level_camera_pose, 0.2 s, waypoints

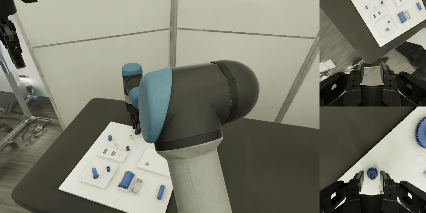R -103 660 729, 0 100 0, 48 0 -87, 32. L -365 236 523, -1 100 -1, 63 0 -78, 30. Camera 700, 0 60 80, 100 0 0
R474665432500600500548500413032 L409559381499600499563500422030

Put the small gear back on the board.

R474665432500600500548500413029
